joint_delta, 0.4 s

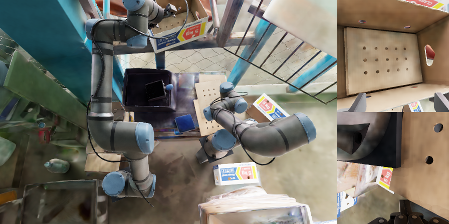R joints -88 -76 -154 -72 89 -91, 91 -441 614, -53 -2 -85, 85 3 -53, 0. L joints -114 -114 -43 -87 71 -29, 580 -203 1138, 26 -49 -84, -7 -87 49, 87. Camera -101 50 2031, 28 -11 -95, -36 -93 0

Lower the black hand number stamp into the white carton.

R512506497497507511500 L500500500500500500501
